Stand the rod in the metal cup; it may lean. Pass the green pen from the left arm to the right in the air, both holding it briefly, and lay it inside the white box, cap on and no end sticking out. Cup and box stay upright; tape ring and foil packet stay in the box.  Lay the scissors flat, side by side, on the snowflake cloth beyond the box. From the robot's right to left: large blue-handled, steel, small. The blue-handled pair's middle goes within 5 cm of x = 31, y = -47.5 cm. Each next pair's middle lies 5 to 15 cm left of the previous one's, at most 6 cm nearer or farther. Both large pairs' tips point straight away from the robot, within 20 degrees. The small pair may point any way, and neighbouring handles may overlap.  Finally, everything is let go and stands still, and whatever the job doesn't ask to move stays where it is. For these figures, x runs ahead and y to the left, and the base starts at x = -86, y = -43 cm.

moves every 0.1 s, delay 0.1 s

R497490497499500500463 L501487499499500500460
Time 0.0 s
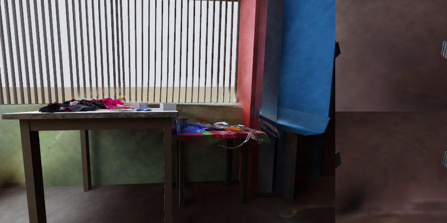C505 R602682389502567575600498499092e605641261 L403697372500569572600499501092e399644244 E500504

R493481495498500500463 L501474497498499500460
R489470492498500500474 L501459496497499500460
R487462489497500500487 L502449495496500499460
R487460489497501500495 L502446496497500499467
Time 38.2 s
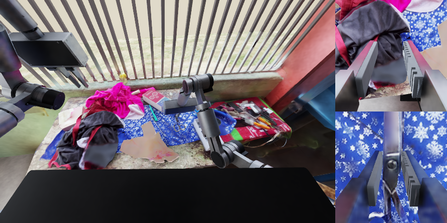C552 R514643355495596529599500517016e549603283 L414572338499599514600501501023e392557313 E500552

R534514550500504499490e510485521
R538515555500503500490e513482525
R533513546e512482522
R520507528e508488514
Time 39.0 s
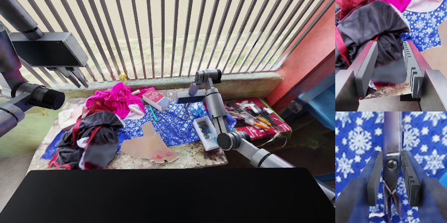C552 R530649377496596529599500513016e554597292 L414572338499599514600501501023e392557313 E500552

hold
R500502500
R500504500
R500504500
R500504500
R500504500
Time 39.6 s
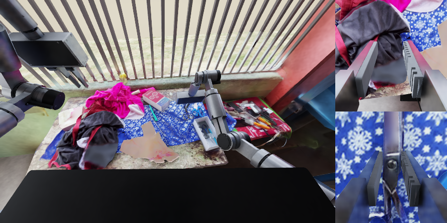C552 R529651377496596529599500513016e554597291 L414572338499599514600501501023e392557313 E500552

R500504500
R500503500
R500503500
R500504500
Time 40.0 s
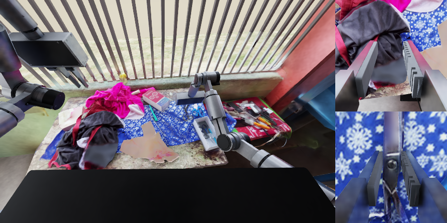C552 R529652377496596529599500513016e554598291 L414572338499599514600501501023e392557313 E500552

R500504500
R500502500
hold
hold
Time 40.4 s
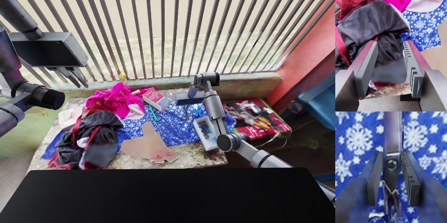C552 R529653377496596529599500513016e554598291 L414572338499599514600501501023e392557313 E500552

hold
R500500500500500501514
R500500500500500501511
R500500500500500500506
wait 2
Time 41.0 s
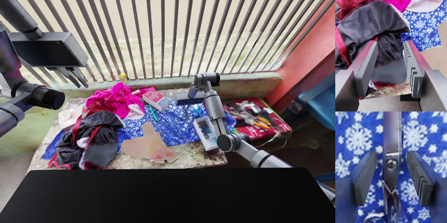C552 R529653377496596529599500513027e554598291 L414572338499599514600501501023e392557313 E500552

hold
R499491499500499500500
R498483498500498500500
R492476495500492500500
R486470492500486500500
R491482495500492500500
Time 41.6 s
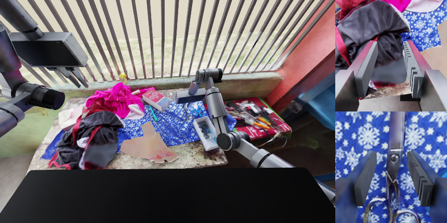C552 R527644375492596528597500525027e553596292 L414572338499599514600501501023e392557313 E500552

R497496499
hold
hold
hold
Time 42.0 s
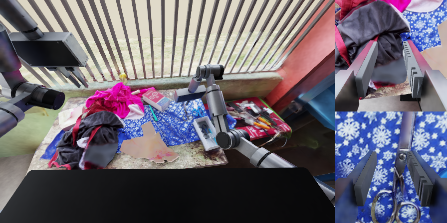C552 R526642375492596528597501526027e549595290 L414572338499599514600501501023e392557313 E500552

R470505486500494500500e489501492
R406513451500481500500e467502472
R365515418500472500500e453500458
R393509426500477501500e462498464
R457503467500491501500e484498484
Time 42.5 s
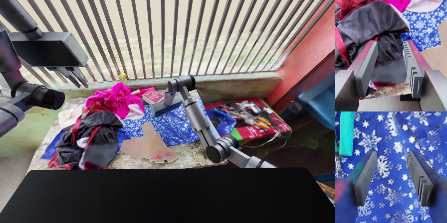C552 R480648346483596524583501556027e539596280 L414572337499599514600501502023e391557313 E500552

R494501495
hold
hold
hold
R500501500500500499489
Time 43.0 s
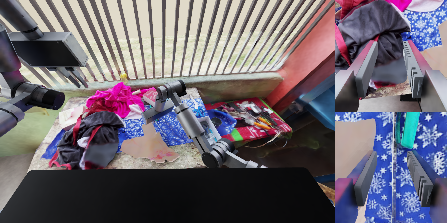C552 R480648346483596524583501556027e536596277 L414572338499599514600501501023e392557313 E500552

R501503500500500499489
R502504499500500500494
R502504499
R501505500
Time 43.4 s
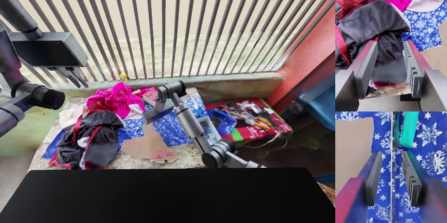C552 R481649346483596524583501556017e537596277 L414572338499599514600501501023e392557313 E500552

R500505500e506503505
R500503500e507503506
R500503500
R500504500
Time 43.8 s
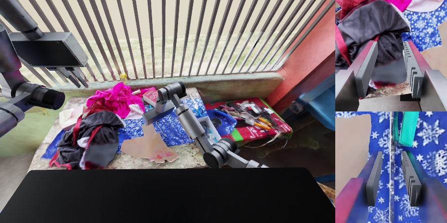C552 R481651346483596524583501556017e538597278 L414572338499599514600501501023e392557313 E500552

R500503500
R500502500
R500503499
R500504499
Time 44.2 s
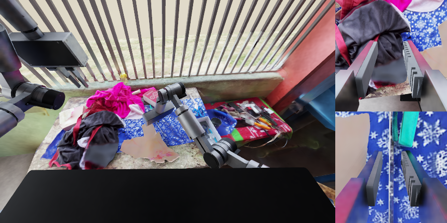C552 R481652346483596524583501556017e539598278 L414572338499599514600501501023e392557313 E500552

R500504500e506502505
R500503500e506502506
R500503500
R500503500
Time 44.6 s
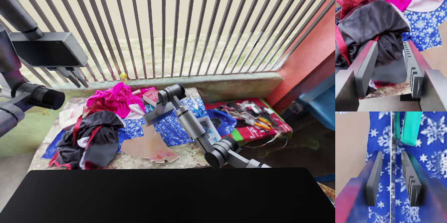C552 R481653346483596524583501556017e540599279 L414572338499599514600501501023e392557313 E500552

R500503500
R500503500
R500500500
hold
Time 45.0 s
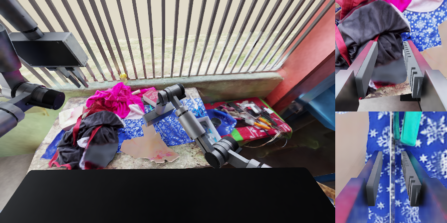C552 R480653346483595524583501556017e540599279 L414572338499599514600501501023e392557313 E500552

hold
R500499499
R500498499
R501499499
hold
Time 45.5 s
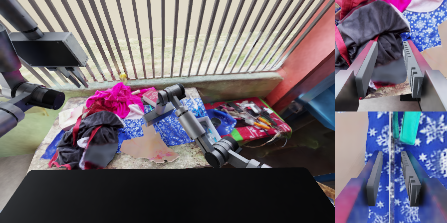C552 R480653346483596524583501556017e540599279 L414572338499599514600501501023e392557313 E500552

hold
hold
hold
R500501500500500500483
R500500500500500500483
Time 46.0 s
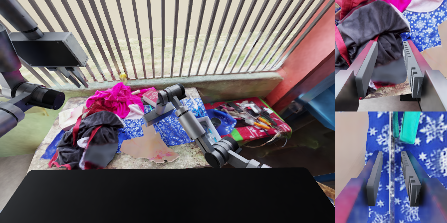C552 R480653346483596524583501556005e540599279 L414572338499599514600501501023e392557313 E500552

R500500500500500500494
hold
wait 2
R499490500
R498481499
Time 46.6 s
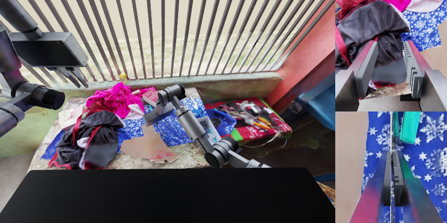C552 R481651346484596524583500556002e540599279 L414572338499599514600501501023e392557313 E500552

R501480501502500501499
R504482504504501502499
R512482510508502504499
R519481515511502506499
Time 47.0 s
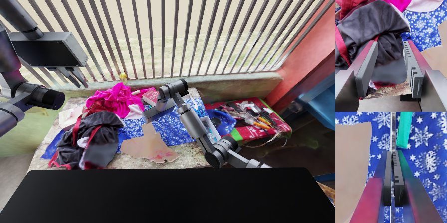C552 R482643348480593531584500555002e542601278 L414572337499599514600501501023e392557313 E500552

R525480518513502506499e523527495
R528477520514503507499e527527496
R529477521515503508499
R528477521515503507499
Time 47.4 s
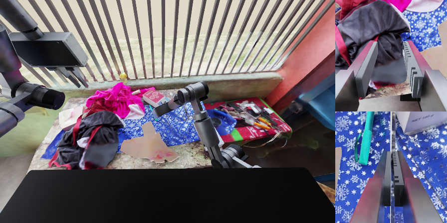C552 R494632357472581551586498551002e551612275 L414572338499599514600501501023e392557313 E500552

R528477520515503507499
R529476521515503508499
R529476520515503508499
R528476520515503507499
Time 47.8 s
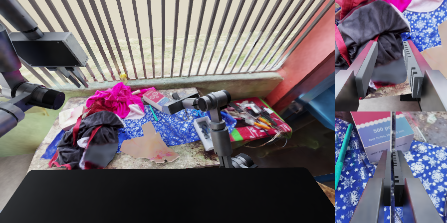C552 R507620367466561572589496546002e561620271 L414572338499599514600501501023e392557313 E500552

R516487511508502504499
R504498502
hold
hold
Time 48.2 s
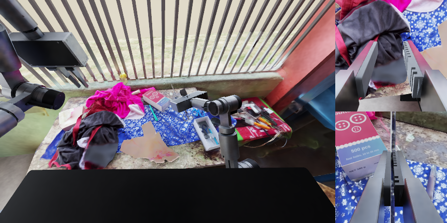C552 R511618370465557575590497544002e566624269 L414572338499599514600501501023e392557313 E500552

hold
R503500502e503501500
R511502508502501501499e512504500
R520504514505502502499e523509498
R533506518507504502499e535512495
R542506520509504503499e545514493
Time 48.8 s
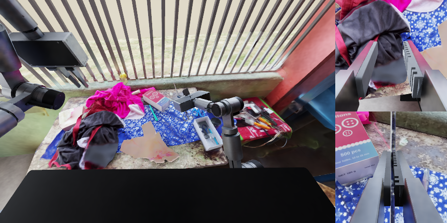C552 R519619375466551579591496541002e575626268 L414572338499599514600501501023e392557313 E500552

R549505519510504504499e553513489
R555503516511504504499e559510485
R559500511512503504499e565506481
R560497505511503504499e567501477
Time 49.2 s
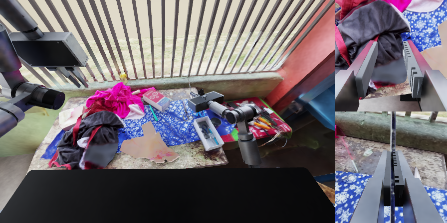C552 R545619383468532589594496535003e602630261 L414572338499599514600501501023e392557313 E500552

R559493499511502504499e566494474
R557489493511501505499e565489471
R554486489510500505499e561483470
R549484486508500504499e555478472
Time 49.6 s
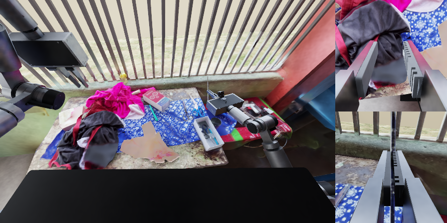C552 R568613379467514593594498534003e628625250 L414572338499599514600501501023e392557313 E500552

R543483485507500503499e548476474
R536483485507499503499e540476476
R529485487505499503499e532478480
R520488490503499502499e522483486
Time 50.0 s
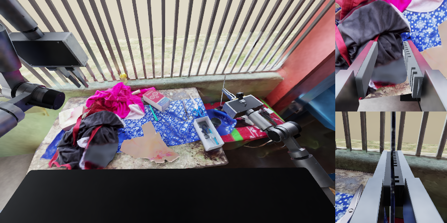C552 R581607374466505594594499535003e643618242 L414572338499599514600501501023e392557313 E500552

R511493494e513489492
R504498497e505496497
hold
hold
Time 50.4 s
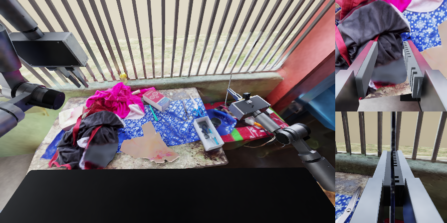C552 R584606372465504594594500535003e648615239 L414572338499599514600501501023e392557313 E500552

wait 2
R501504502e498502500
R502516506500501502499e496504501
R503532510499502504499e494505503
R503547512498502504499e492507504
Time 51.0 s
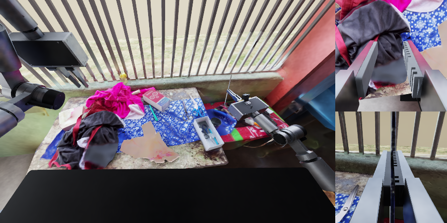C552 R585616375467503594594503533003e646616240 L414572338499599514600501501023e392557313 E500552

R503558510498502504499e490509505
R501566505499502502499e489509506
R500569499e488510506
R500568493e488509506
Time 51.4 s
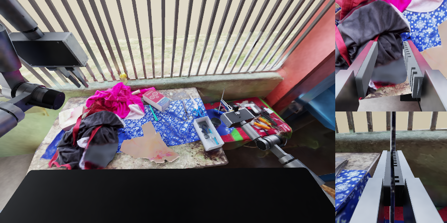C552 R586645377469504595595507531003e641620242 L414572338499599514600501501023e392557313 E500552

R498563488501499497499e488508507
R497554485501498496499e489507506
R497542484502497496499e491506505
R498530487502497497499e493504504
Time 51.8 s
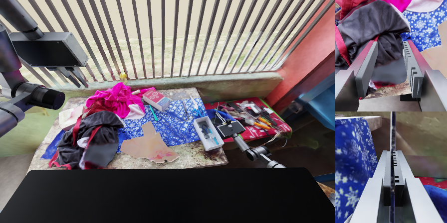C552 R586665371467504594594501533003e638623243 L414572338499599514600501501023e392557313 E500552

R499517492e496502503
R500505497e499500501
hold
hold
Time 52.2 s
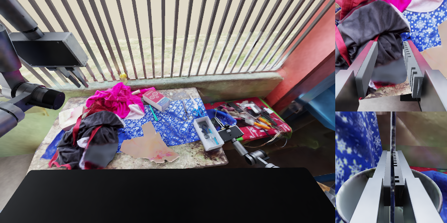C552 R585670369465503594594500535003e636624244 L414572338499599514600501501023e392557313 E500552

hold
hold
R500500500500500500514
R500500500500500500514
R500500500500500500508
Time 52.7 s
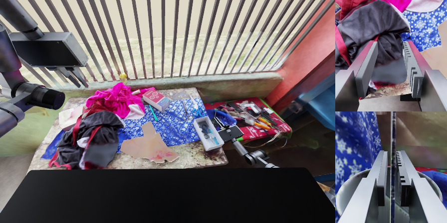C552 R585670369465503594594500535015e636624244 L414572338499599514600501501023e392557313 E500552

hold
hold
hold
R502489494
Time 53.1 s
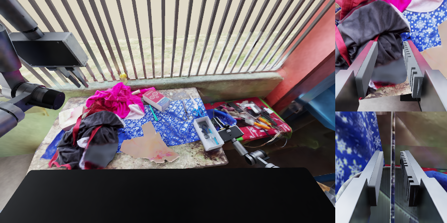C552 R584669368464503593593500536015e638622242 L414572338499599514600501501023e392557313 E500552

R504479487
R508469480
R510460475
R510459474
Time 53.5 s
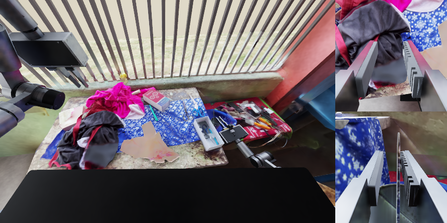C552 R586656361464503593593500536015e644618234 L414572338499599514600501501023e392557313 E500552

R508462475498500499500
R497466474493500497500
R488472475488499495500
R483472473485499494500
